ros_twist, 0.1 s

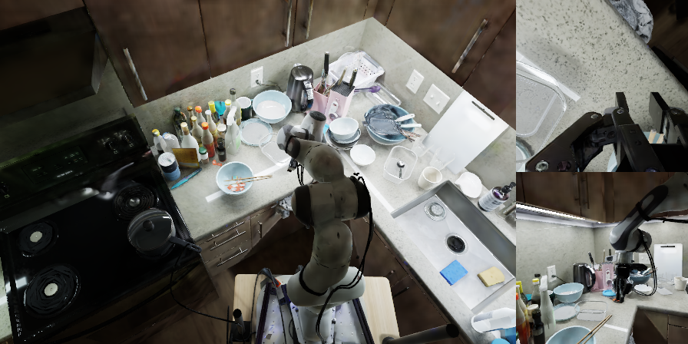R 579 73 159, -7 22 -97, -96 25 12, 28. Camera -256 219 1456, 53 0 -85, 1 -100 0

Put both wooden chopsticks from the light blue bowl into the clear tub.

twist: {linear: {x: -0.009, y: 0.142, z: -0.018}, angular: {x: 0.05, y: -0.02, z: 0.28}}
gripper: {position: 0.028}
